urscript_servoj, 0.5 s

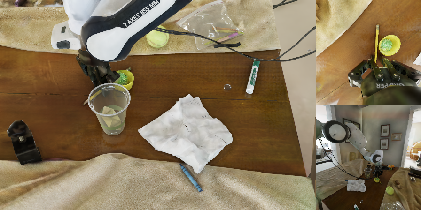R joints -8 49 6 -87 -7 133 -66, 701 -41 13, -3 0 -100, -92 39 2, 27. Camera 356 564 785, 19 -60 -78, -95 -30 0
servoj([-0.1435, 0.8495, 0.1012, -1.5121, -0.1219, 2.3212, -1.1477])
rq_move(175)

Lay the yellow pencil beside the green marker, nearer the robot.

servoj([-0.1435, 0.8518, 0.1006, -1.5119, -0.1221, 2.3367, -1.1477])
